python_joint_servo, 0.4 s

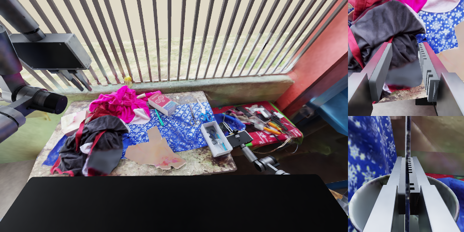R joints 115 -53 -144 -55 41 -34 10, 610 -353 -65, 94 34 -3, 34 -94 0, 3. L joints -166 -84 116 -102 -64 150 -67, 501 331 337, 15 0 -99, 0 -100 0, 23. Torso joints 648. Base. Head 0 52. Camera 145 0 611, 62 0 -78, -1 -100 0
right.servo_j([2.006, -0.932, -2.509, -0.958, 0.722, -0.586, 0.176])
right.gripper.move(0.003)
left.servo_j([-2.895, -1.468, 2.033, -1.774, -1.124, 2.625, -1.165])
left.gripper.move(0.023)
torso.move(0.648)
base.move(0.000, 0.000, 0.000)
head.move(0.000, 0.900)

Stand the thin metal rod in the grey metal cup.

right.gripper.move(0.015)
left.gripper.move(0.022)
base.move(0.000, 0.000, 0.001)
head.move(0.000, 0.899)
